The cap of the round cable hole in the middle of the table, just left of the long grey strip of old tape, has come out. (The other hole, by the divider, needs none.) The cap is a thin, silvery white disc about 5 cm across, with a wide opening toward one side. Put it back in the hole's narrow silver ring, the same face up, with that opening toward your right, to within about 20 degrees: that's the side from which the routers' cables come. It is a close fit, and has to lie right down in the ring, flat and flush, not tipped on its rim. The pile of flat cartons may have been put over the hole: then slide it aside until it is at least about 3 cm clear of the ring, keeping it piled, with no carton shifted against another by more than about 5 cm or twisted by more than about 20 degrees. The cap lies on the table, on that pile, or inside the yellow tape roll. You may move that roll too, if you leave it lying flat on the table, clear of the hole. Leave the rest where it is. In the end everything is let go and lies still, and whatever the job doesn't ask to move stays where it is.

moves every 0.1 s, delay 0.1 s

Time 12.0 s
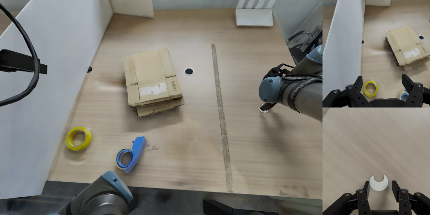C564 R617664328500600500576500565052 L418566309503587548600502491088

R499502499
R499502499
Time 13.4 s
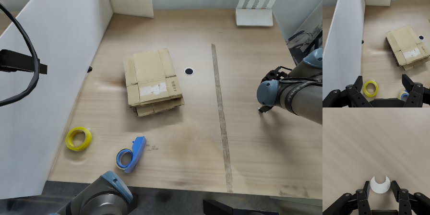C564 R617667328500600500576500565052 L418566309503587548600502491088

R500503500
R500502499
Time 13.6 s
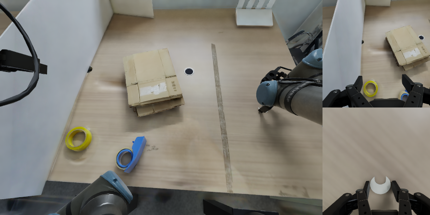C564 R617667328500600500576500565052 L418566309503587548600502491088

hold
hold
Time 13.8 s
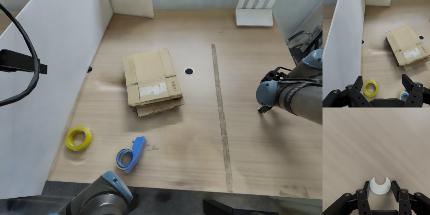C564 R617668328500600500576500565052 L418566309503587548600502491088

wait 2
R500500500500499500492
R500500500500499500492
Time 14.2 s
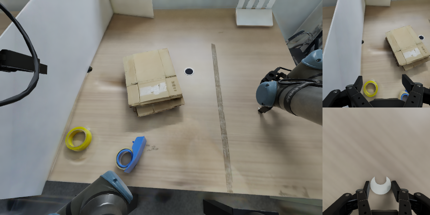C564 R617668328500600500576500565052 L418566309503587548600502491088

R500500500500500500493
hold
